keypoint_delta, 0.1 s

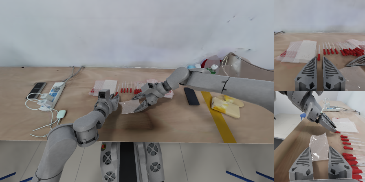R -26 545 249, -71 69 -12, -16 0 99, 80. L -162 531 316, 5 63 78, 100 0 -7, 26. Base. Camera 566, -2 83 55, 100 2 0

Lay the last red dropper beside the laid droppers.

R500500500500501504501501495 L499501502505498501496499502 B500500500
